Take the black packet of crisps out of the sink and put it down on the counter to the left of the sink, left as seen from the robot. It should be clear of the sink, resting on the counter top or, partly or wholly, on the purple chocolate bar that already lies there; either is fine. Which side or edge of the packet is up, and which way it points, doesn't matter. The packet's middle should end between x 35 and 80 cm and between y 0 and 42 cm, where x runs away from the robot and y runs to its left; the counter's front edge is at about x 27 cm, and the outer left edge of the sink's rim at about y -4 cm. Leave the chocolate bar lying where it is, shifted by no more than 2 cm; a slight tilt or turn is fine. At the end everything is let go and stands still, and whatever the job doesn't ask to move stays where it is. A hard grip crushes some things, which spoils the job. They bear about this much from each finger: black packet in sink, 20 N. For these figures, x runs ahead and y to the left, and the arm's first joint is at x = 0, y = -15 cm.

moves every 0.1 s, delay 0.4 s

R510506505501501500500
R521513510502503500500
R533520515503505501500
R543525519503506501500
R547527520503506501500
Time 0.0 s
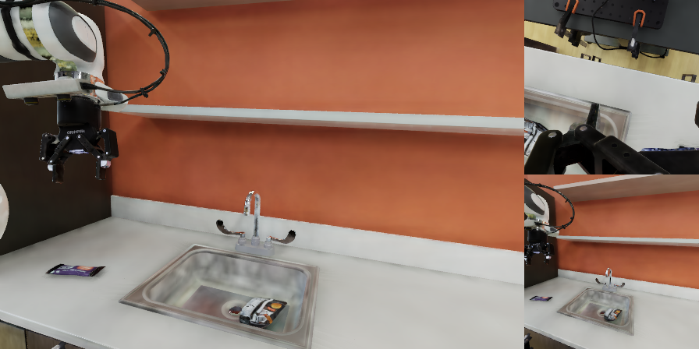C509 R410530374513596474401514504087e412437276

R536520515503503500500
R535520515503503500500
R536520516504503500500
R541523518504504500500
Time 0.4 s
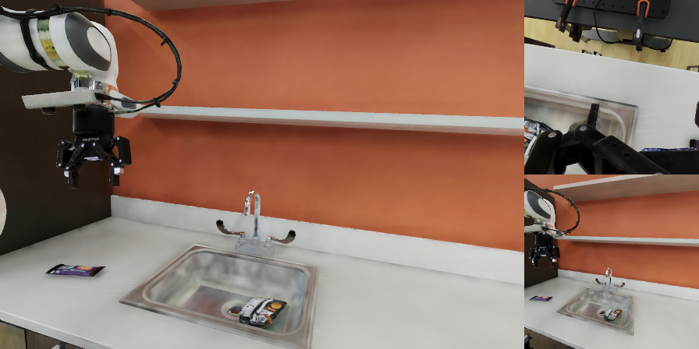C509 R419536379510596475401513510087e412436280

R534518513503503500500
R536520514503503500500
R537521516503503499500
R542523518504503499500
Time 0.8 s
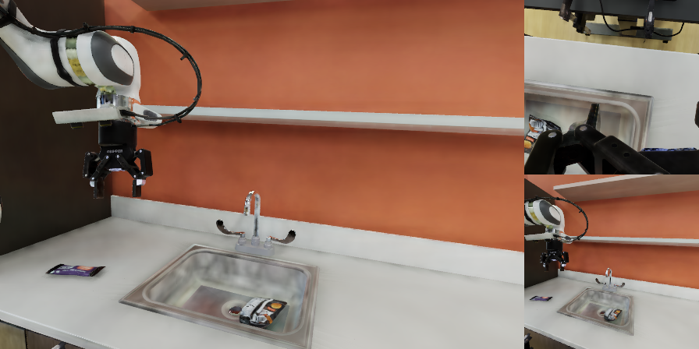C509 R427541383508597478402512515087e414435285

R534518514503502500500
R536519514503503500500
R538519516503503500500
R543521520503504500500
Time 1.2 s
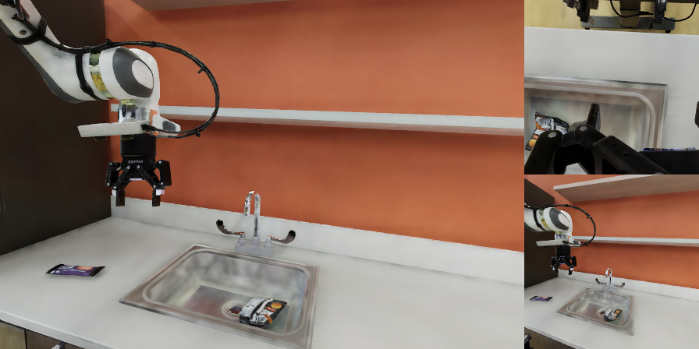C509 R436547387507598480403511520087e416435291

R535516516502502500500
R537518518502503500500
R539519520503503499500
R544521522504504499500
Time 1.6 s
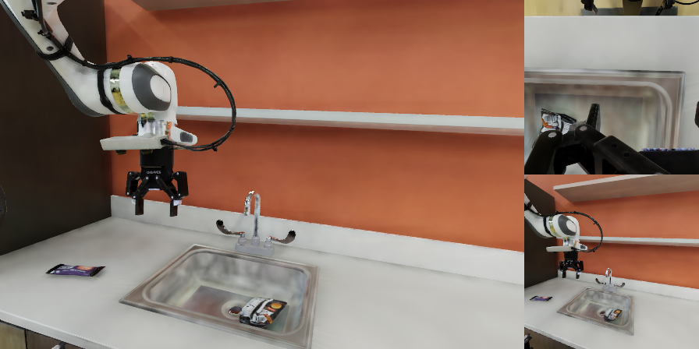C509 R445553390505598482403509524087e418435297

R536517517503502499500
R537518517502502500500
R539519518503503499500
R544521521503504499500
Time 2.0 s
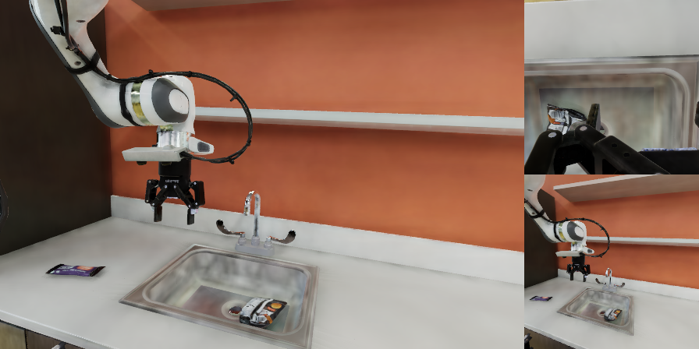C509 R454559395504599485405508529087e422436304

R536517516503503500500
R537519517502502500500
R538520519503503500500
R542522521504504500500
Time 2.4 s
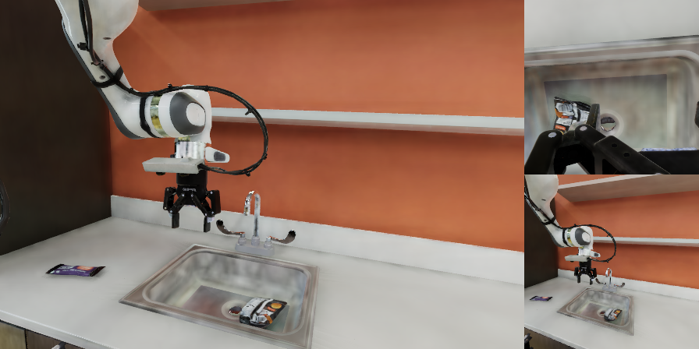C509 R463564399503599487406507533087e425437311

R534517517503503501500
R535520517503503501500
R535521519504504501500
R539524522504505501500
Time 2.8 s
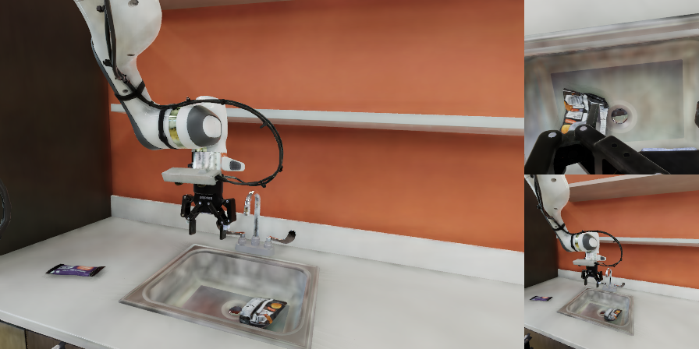C509 R474570403503599489408506537087e430440319

R531520517504504501500
R533523518504503502500
R534525519504504502500
R538528520504504501500
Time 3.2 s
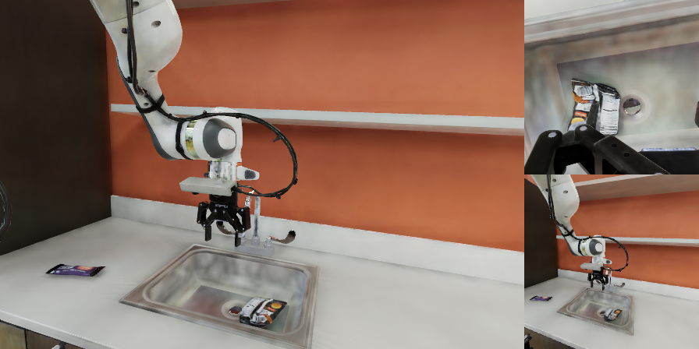C509 R482575407502600491409505541087e434443325

R531522516503503501500
R531526516504504501500
R530529517504504501500
R534533519505505501500
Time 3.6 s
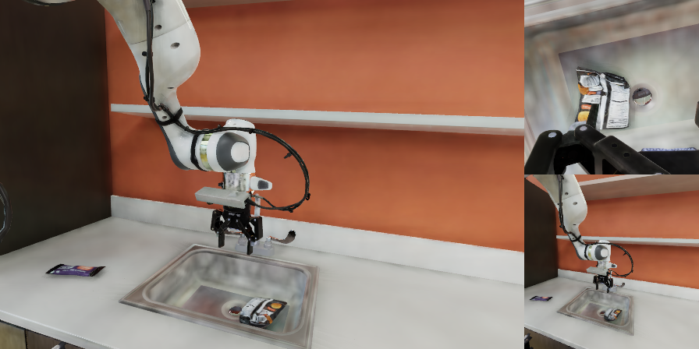C509 R490582411500600494411503545087e440448331

R528526515504503501500
R526530515504503501500
R525534515504503501500
R524537515504504501500
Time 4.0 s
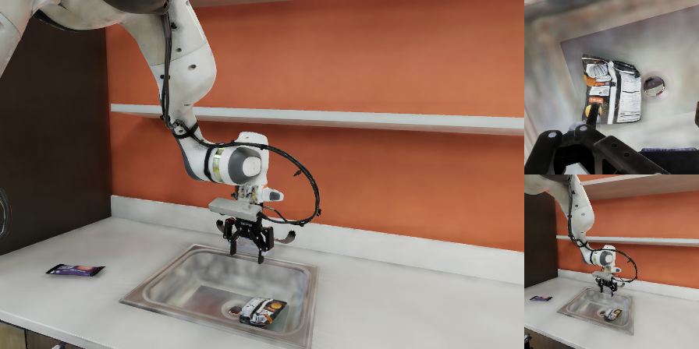C509 R498591414499600497413501550087e445454338

R520531513503503501500
R516530512503501500500
R513526511
R510524510
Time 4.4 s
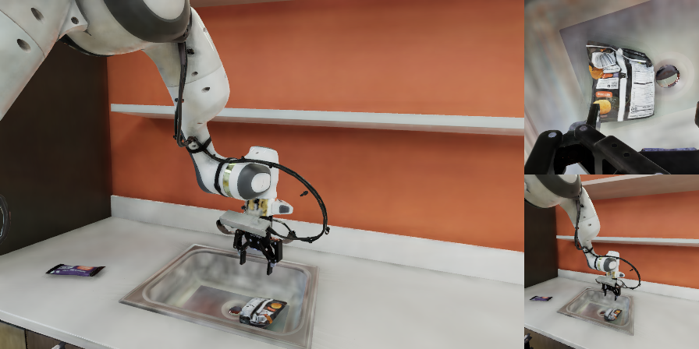C509 R503599417499600498415500553087e450460343

R509521509
R508517508
R507514507
R506511506
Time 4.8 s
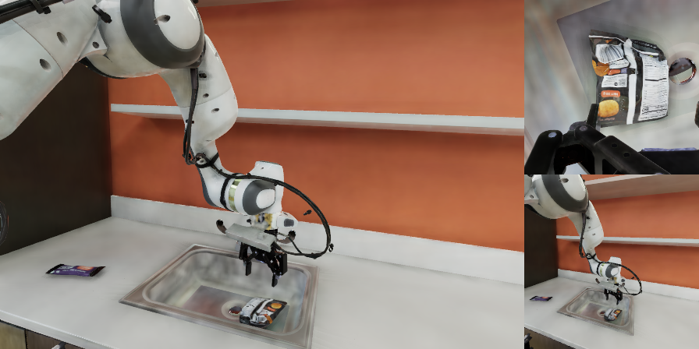C509 R507608418499600499416500554087e453466347

R505510506
R504509505
R503510505
R503509505
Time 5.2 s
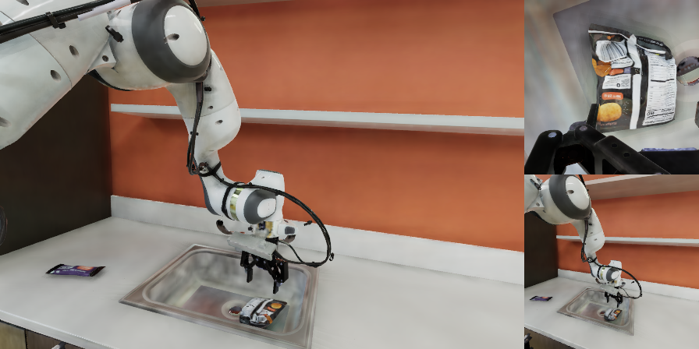C509 R508613419499600499416500554087e455470349

R503506505
R504503504
R504500504
R504499504
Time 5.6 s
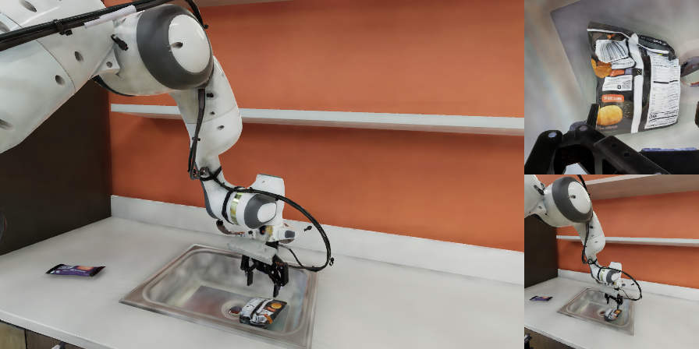C509 R508616419499600499416500554087e455472350

R503499504
R503499504
R503500503
R502500502
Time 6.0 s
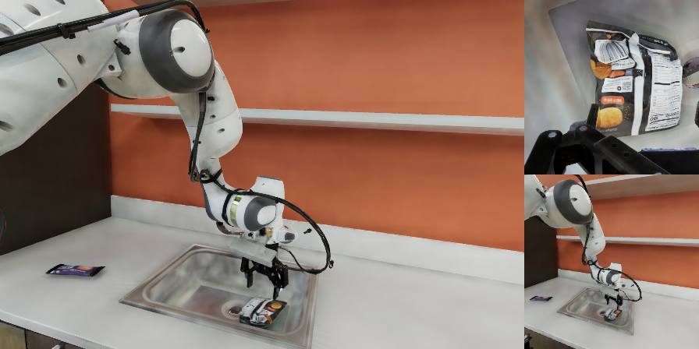C509 R508616419499600499416500554087e456472350

hold
hold
hold
hold
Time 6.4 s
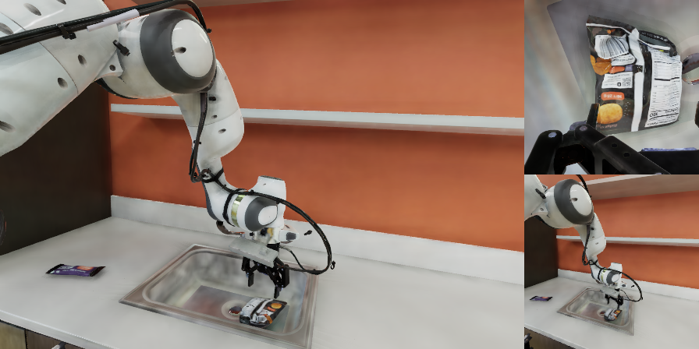C509 R509616420499600501416499553087e456473350

hold
hold
hold
R503504495
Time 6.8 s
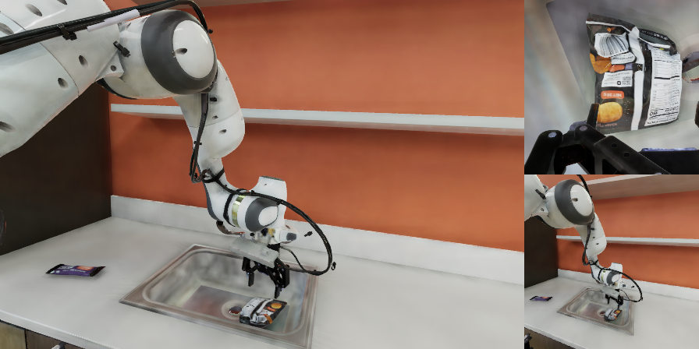C509 R509616420499600501415498553087e457473350

R505507491
R507516487
R507521485500499500500
R505519487
R502519491
R499516495
R498514498
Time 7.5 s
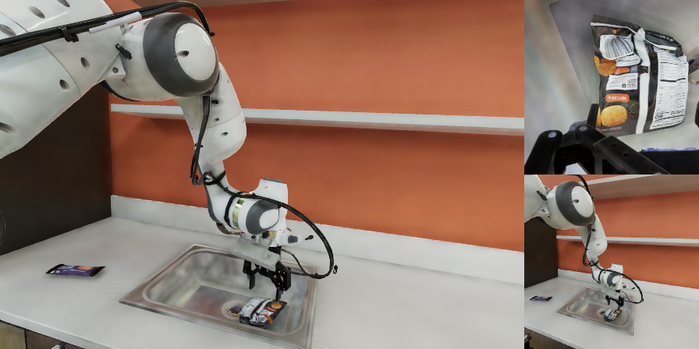C509 R510619418499600501415498553087e458474350

R498509500
R500508501
R501508501
R501509501
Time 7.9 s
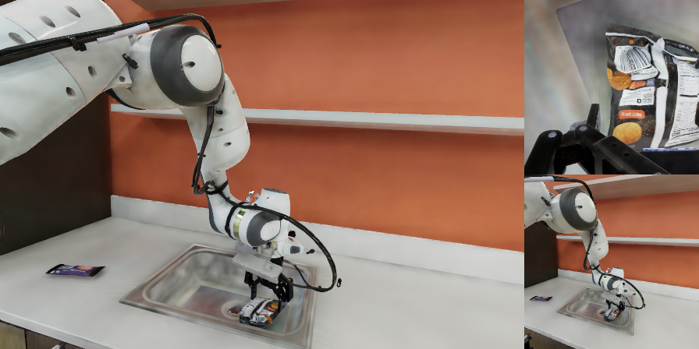C509 R511625416499600501415499553087e460477351

R500508500
R500508500
R500508501
R500506501
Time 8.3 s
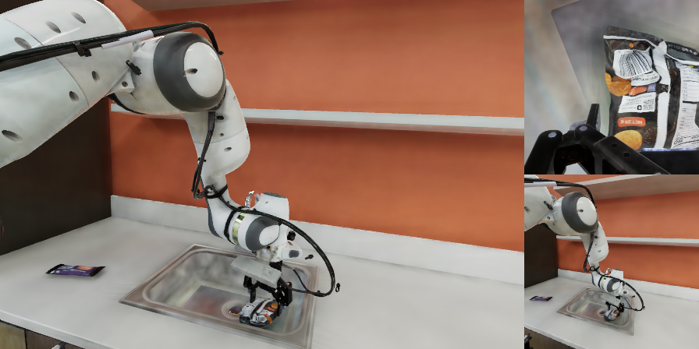C509 R511627416499600501415499553087e460479352

R501504501
hold
hold
hold
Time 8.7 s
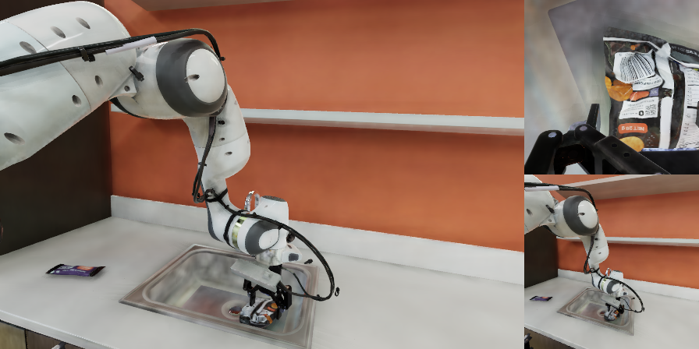C509 R511630416499600501415499553087e461480352

hold
hold
hold
hold
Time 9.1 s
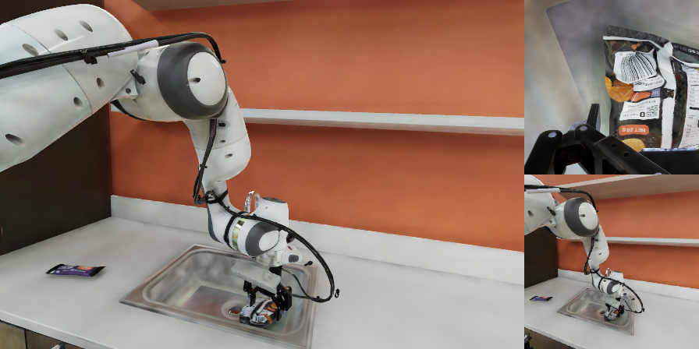C509 R511630416499600501415498553087e461481353

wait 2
R499500500500499500470
R499500500500500500470
R500500500500500500474
R500500499500500500483
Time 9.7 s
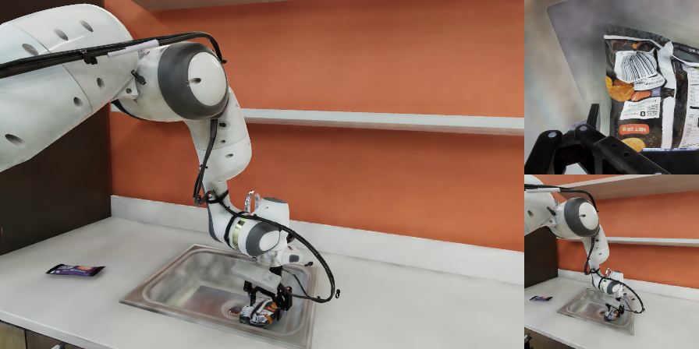C509 R511630416499600501415498553087e461481352

R500500499500500500493
hold
hold
hold
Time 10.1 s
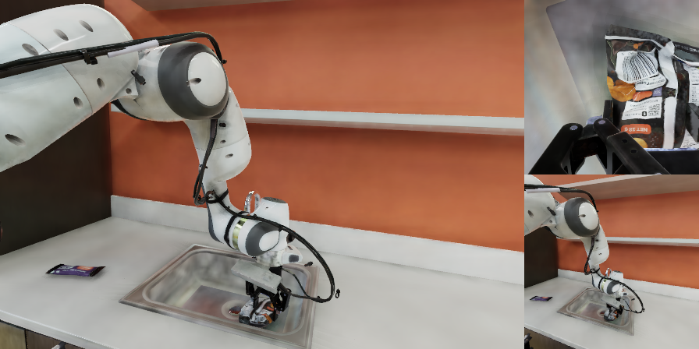C509 R511630416499600501415498552057e461481352

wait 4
R499495499
R499490499
R498479498
R498468498
R494453498
R490442496
R481433494
R474429493497500502500
R465429493497500501500
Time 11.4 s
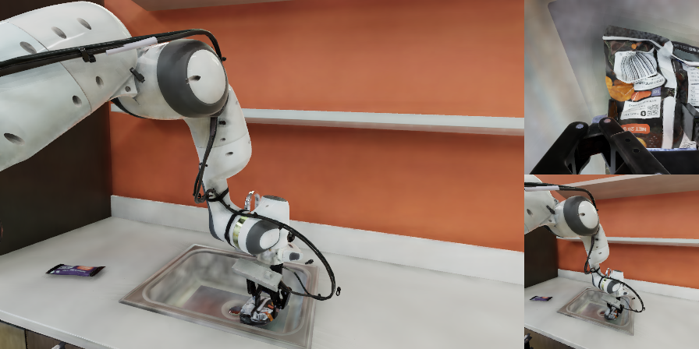C509 R512627417499600503415498552058e460478351

R459432494497501501500
R455436494497501501500
R453439493496502500500
R465454491496502500500
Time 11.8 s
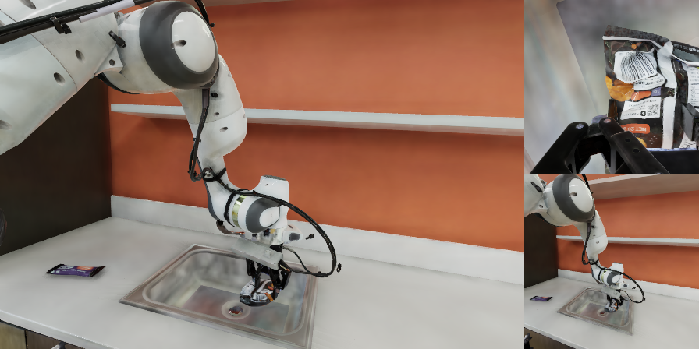C509 R509610419499600504414497551058e456468346

R477469489496502499500
R489482487496502499500
R496491487496502499500
R498493489496502499500
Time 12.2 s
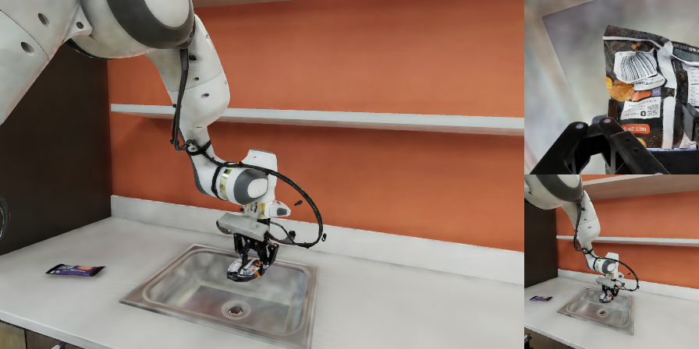C509 R496594421498600504414496551058e448458341

R499492490497502499500
R500491493498502499500
R499492495
R499494497
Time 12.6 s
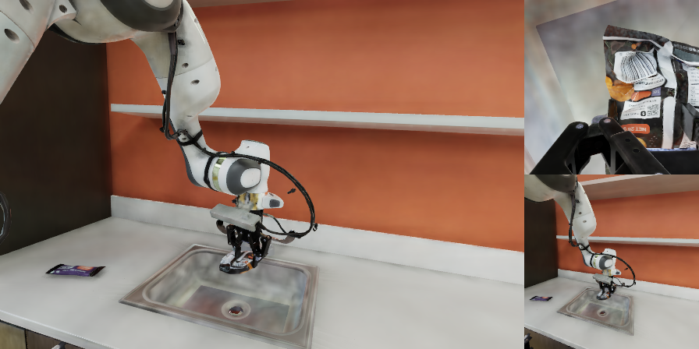C509 R495593420497600503414496551058e446455339

R498498499
hold
R500502501
R501502501
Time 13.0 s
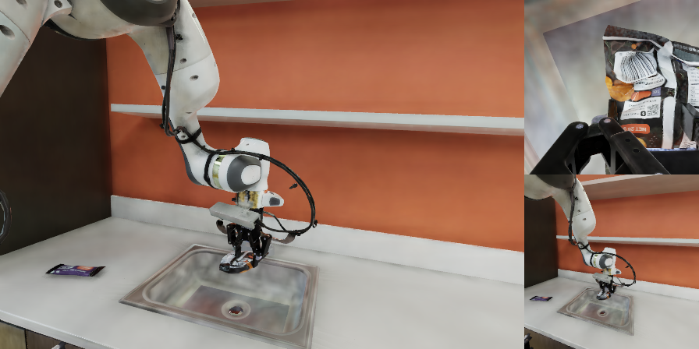C509 R495590418498600501415498553058e445454338

R502502501
R502502502
R501502502
R501502502
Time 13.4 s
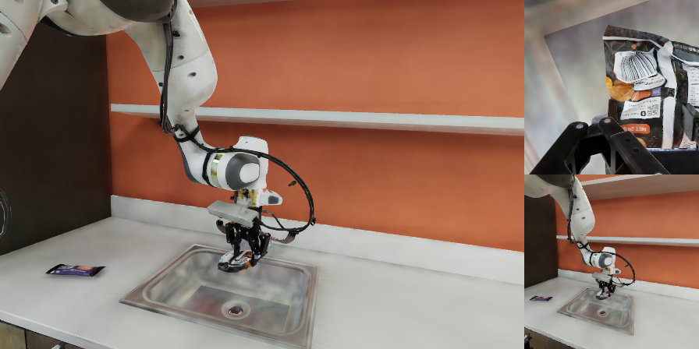C509 R494590417498600501415498553058e444453337

R501502502
R501502502
R501502502
R501502502
R501502502
R501502502
R501501502
R501501503
R501500503
R501500503
R501500502
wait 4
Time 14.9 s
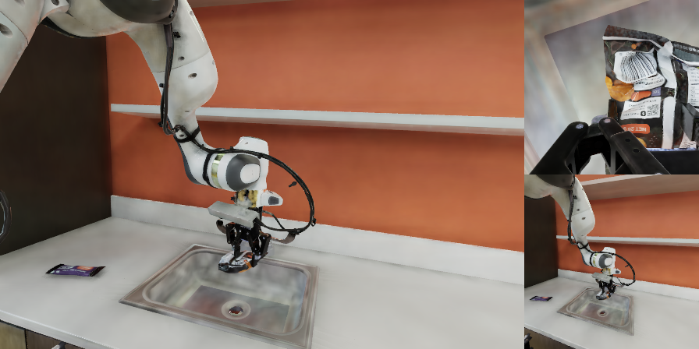C509 R494590417498600501415498553058e445454338

hold
R489500504
R478500507
R465500512
R455500514
R459499511
R457499509
R457498507
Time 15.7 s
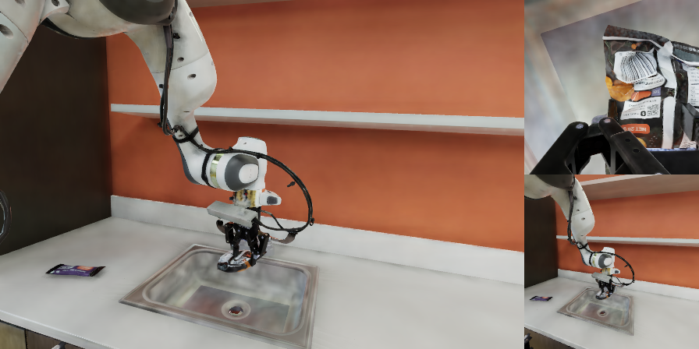C509 R491591420498600501414498551058e443454338

R455497507
R452496508
R451495508
R451494507
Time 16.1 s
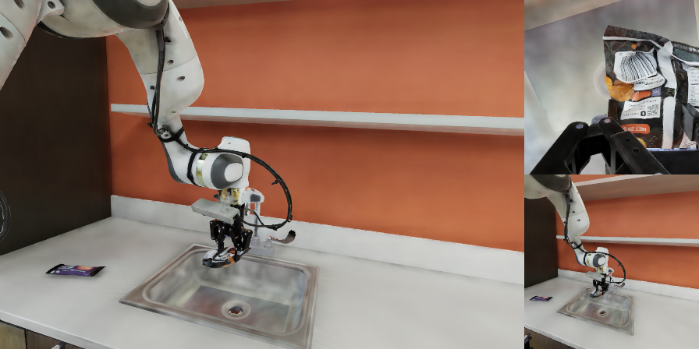C509 R479591425498600502414497551058e440454340

R451494507
R452494506
R453494506
R453494507
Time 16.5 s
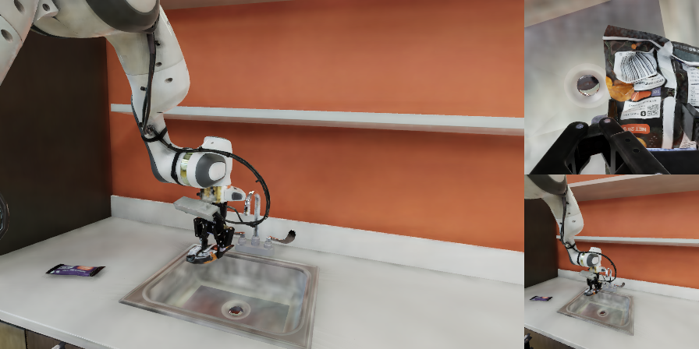C509 R464592431497600502414497551058e435454342

R453494508
R454494509
R454494511
R455495512
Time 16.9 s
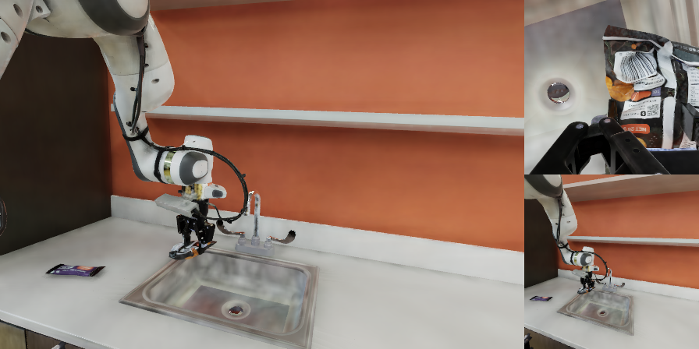C509 R450592435497600501414497551058e431454343

R455496512
R455498513
R455499513
R455500513497502499500
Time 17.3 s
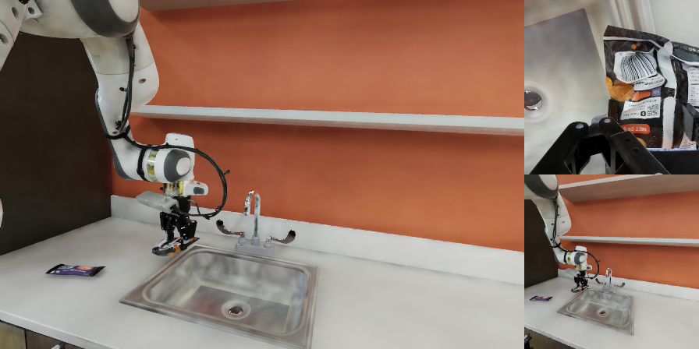C509 R435591439497600502414497551058e426454344

R455504513497502499500
R457506512497502499500
R465507509497502499500
R472512507496502499500
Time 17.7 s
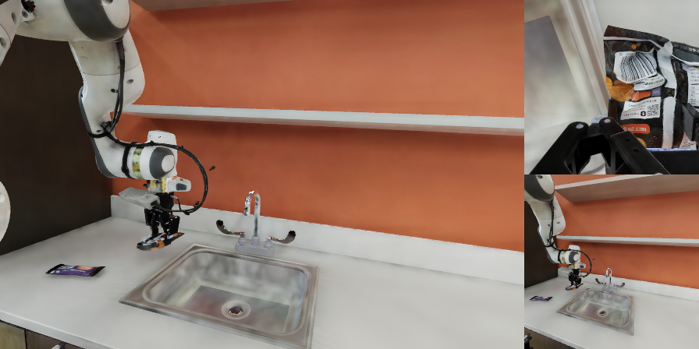C509 R421590444497600504414496551058e421455346

R480515505496502499500
R484517504496502498500
R489514502497502498500
R492513500497502498500
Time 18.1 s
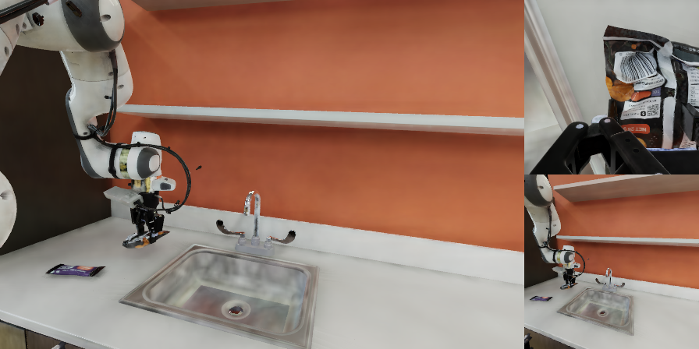C509 R409592448497600504414495551058e418458350

R495511499498502499500
R498510499
R498509500
R498508500
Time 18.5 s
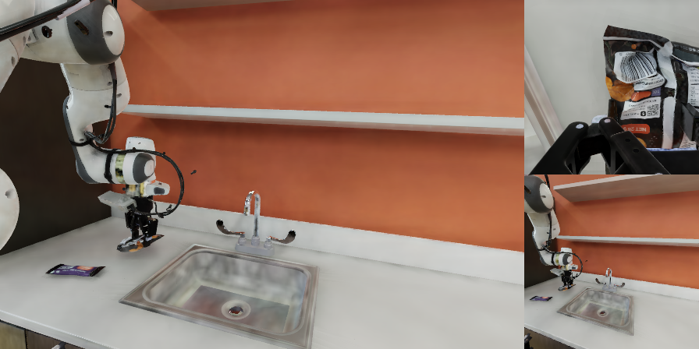C509 R404597449497600503414496551058e416461353

R498508501
R498508500
R498508500
R498505500
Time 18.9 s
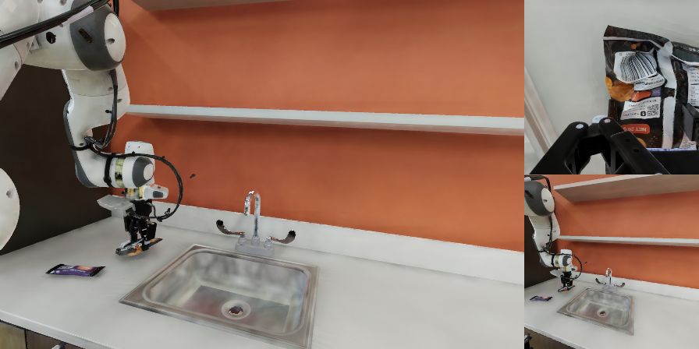C509 R404599449497600501414497551058e415463354

R499503500
hold
hold
hold
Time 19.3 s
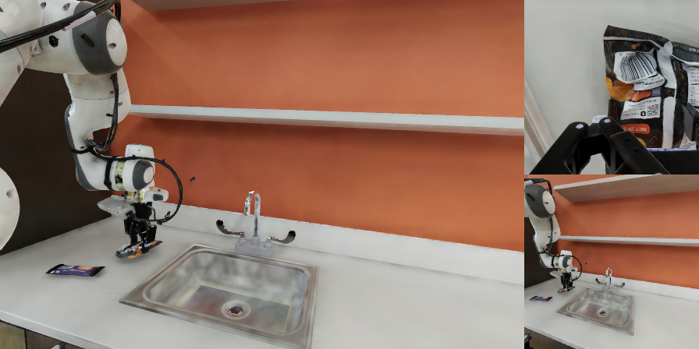C509 R404602449497600501414497551058e415464355

R499499500500502499529
R499498500499501499529
R499493499499501499526
R500488499499500499517
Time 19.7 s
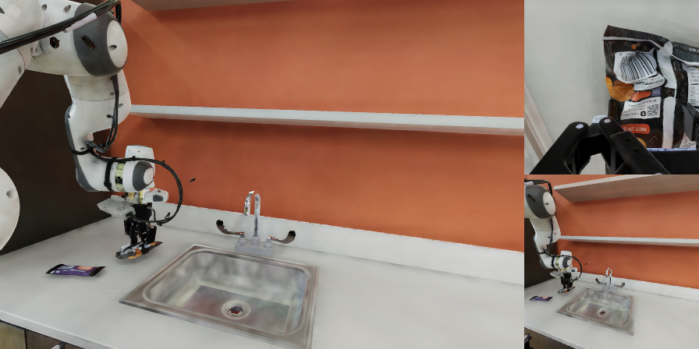C509 R404602449497600501414497551058e415465356

R501478497499500499508
R501468494
R501455489
R501446485
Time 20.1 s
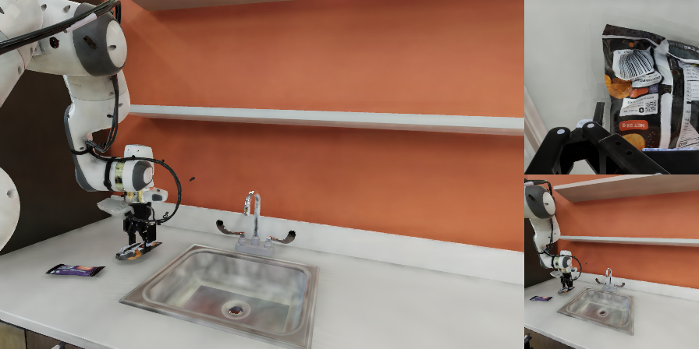C509 R403601451498600502415497552087e415464355

R500441480
R499441476497500500500
R499457475497500500500
R499474476497501500500
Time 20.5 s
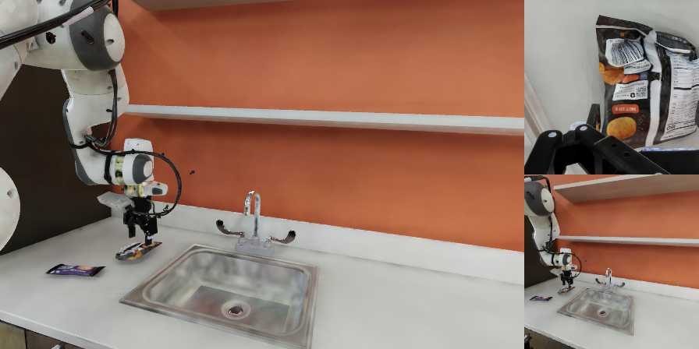C509 R403593452498600504415497552087e415461352

R500488478497501500500
R500496481496500501500
R500498483496500501500
R500496485497500501500
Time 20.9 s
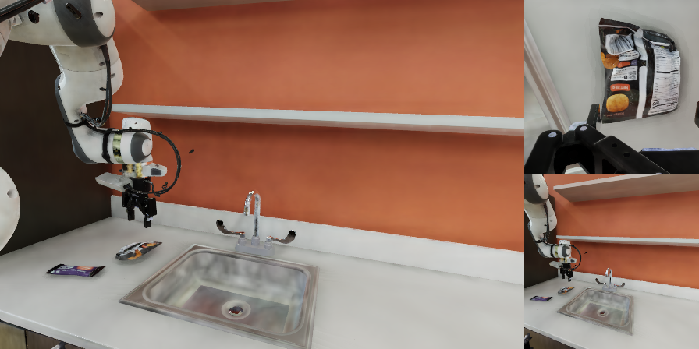C509 R403579451499600504415497552087e415455347

R500495488
R499494491
R499495494
R499498497
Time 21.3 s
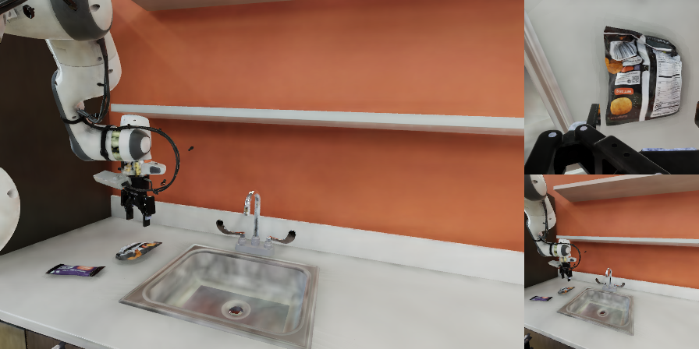C509 R403580449499600502415498552087e415454345

hold
R500502501
R501502502
R501501503
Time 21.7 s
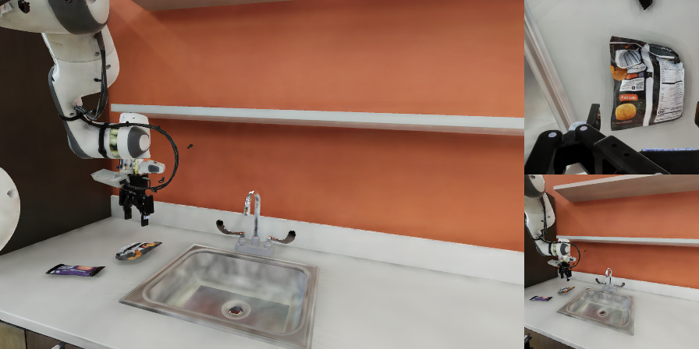C509 R403578446499600501415498553087e415452343

R501501503
R500501503
R499501503
R499501503
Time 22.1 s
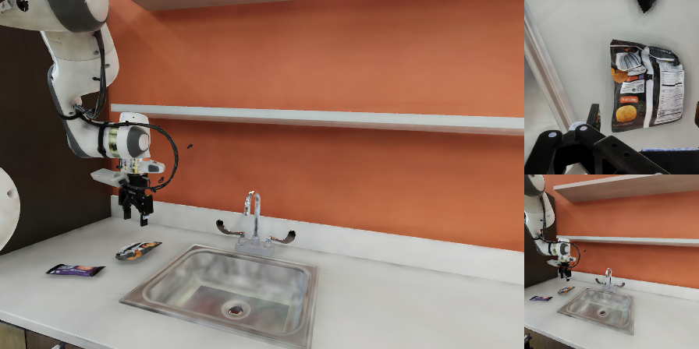C509 R403578446498600501415498553087e415452343

R499501503
R500501503
R500501503
R500501503
R500501503
R500502503
R500502502
R500502502
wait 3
